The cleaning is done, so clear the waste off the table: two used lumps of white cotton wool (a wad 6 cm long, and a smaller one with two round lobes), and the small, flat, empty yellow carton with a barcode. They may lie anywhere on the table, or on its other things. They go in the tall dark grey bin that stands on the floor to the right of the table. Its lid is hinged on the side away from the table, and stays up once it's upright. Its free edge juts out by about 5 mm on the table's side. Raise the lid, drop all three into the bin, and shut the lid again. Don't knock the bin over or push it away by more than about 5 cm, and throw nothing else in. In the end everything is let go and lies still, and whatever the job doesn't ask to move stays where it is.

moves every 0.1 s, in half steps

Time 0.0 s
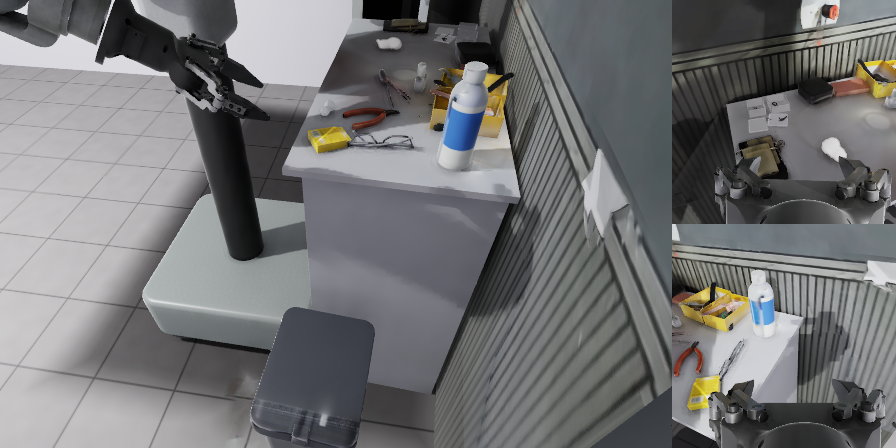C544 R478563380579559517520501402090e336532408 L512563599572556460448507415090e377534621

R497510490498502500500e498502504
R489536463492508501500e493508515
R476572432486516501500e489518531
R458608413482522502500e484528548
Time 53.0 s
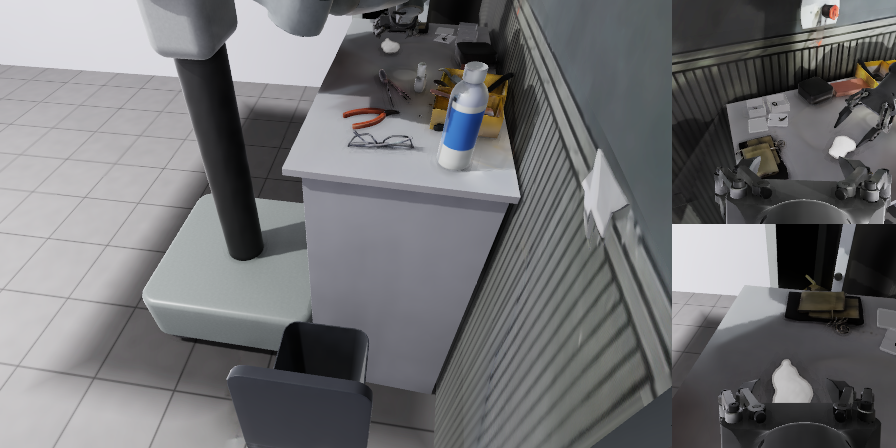C544 R541606551502565576600500498075e488543418 L512563599572556460448507415090e377534621

R500522522502500502500
R496526528
R494526525504502502500
R498520520
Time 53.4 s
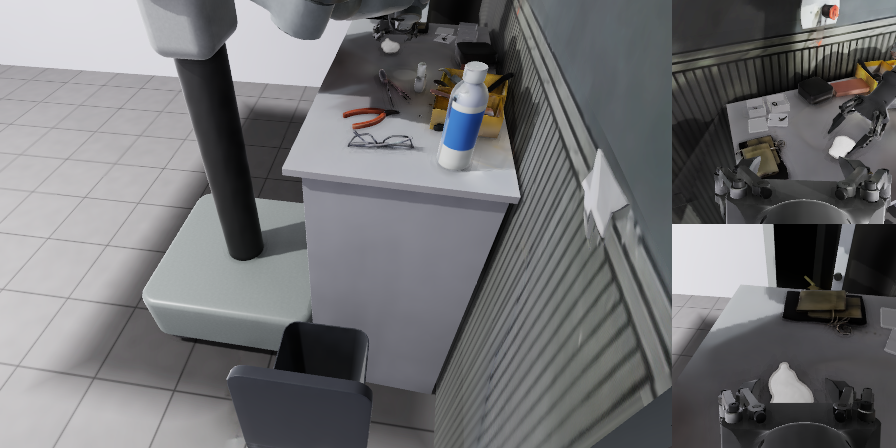C544 R541609555502564577600500498075e488545421 L512563599572556460448507415090e377534621

R495518514
R499512512
R497510510
R497510510
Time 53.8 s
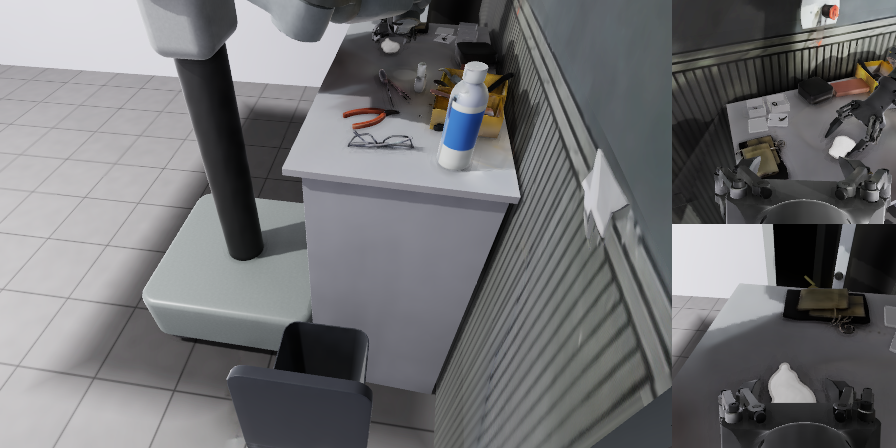C544 R541612557502564577600500497075e489547424 L512563599572556460448507415090e377534621

R497510510
R497510510502500500500
R497508508
R496508504
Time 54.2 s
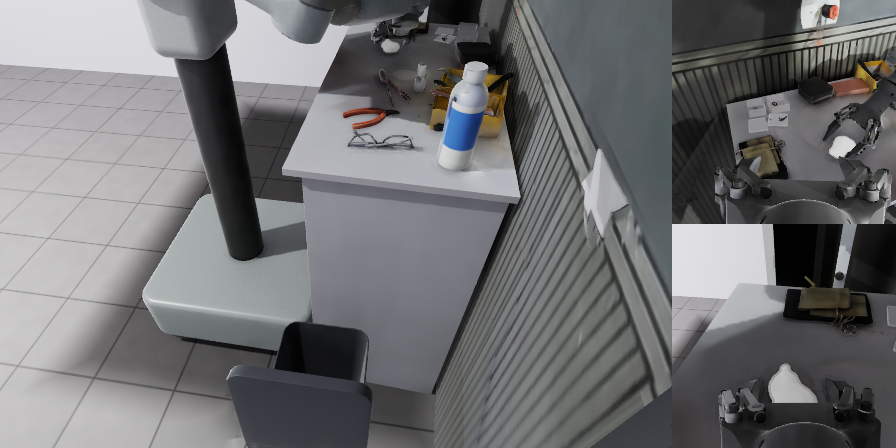C544 R541613558502563578600500497075e488548425 L512563599572556460448507415090e377534621

R498504502
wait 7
R500500500500500500494
R500500500500500500494
R500500500500500500488
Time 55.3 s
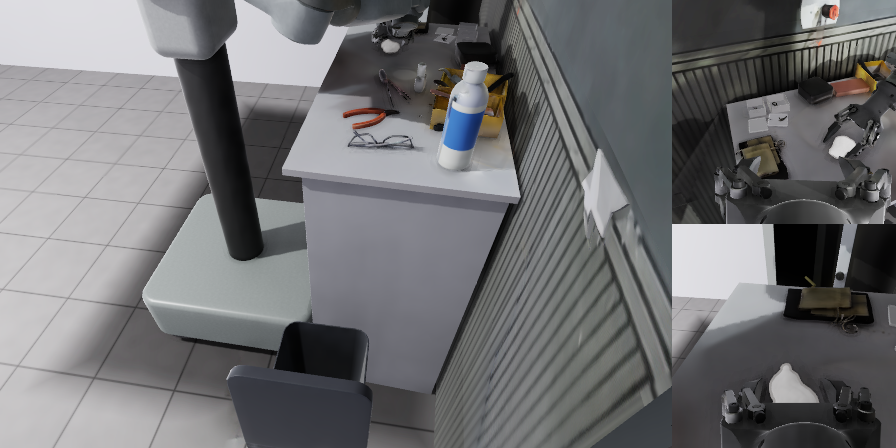C544 R541614559502563578600500497070e488548425 L512563599572556460448507415090e377534621

R500500500500500500488
R500500500500500500488
R500500500500500500488
R500500500500500500488
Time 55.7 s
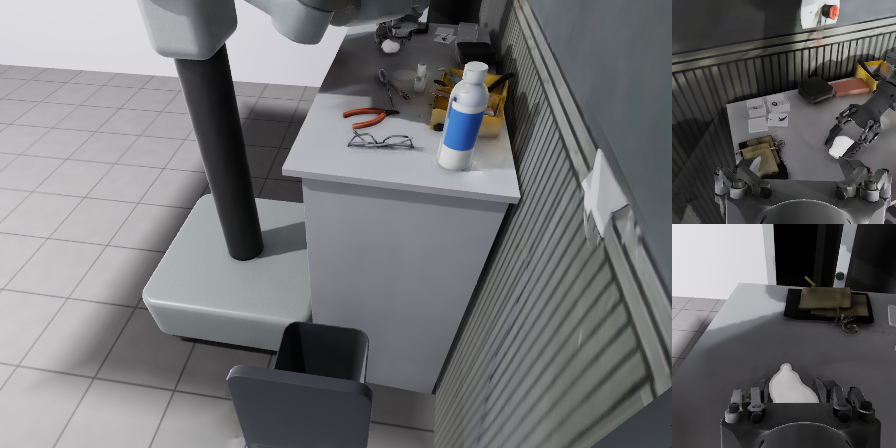C544 R541614559502563578600500497053e488548425 L512563599572556460448507415090e377534621

R500500500500500500488
R500500500500500500488
R500500500500500500488
R500500500500500500488
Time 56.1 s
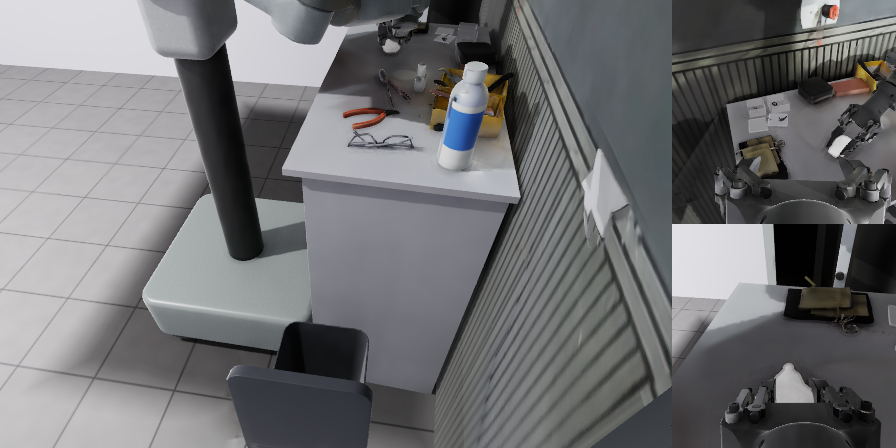C544 R541614559502563578600500497037e488548425 L512563599572556460448507415090e377534621

R500500500500500500488
R500500500500500500488
R500500500500500500488
R500500500500500500488
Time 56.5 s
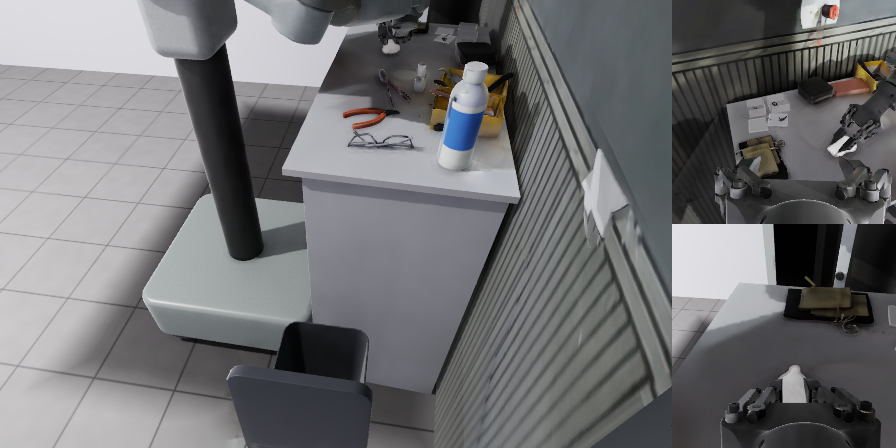C544 R541614559502563578600500497025e488548425 L512563599572556460448507415090e377534621

R500500500500500500488
R500500500500500500494
R500500500500500500494
R500500500500500500494
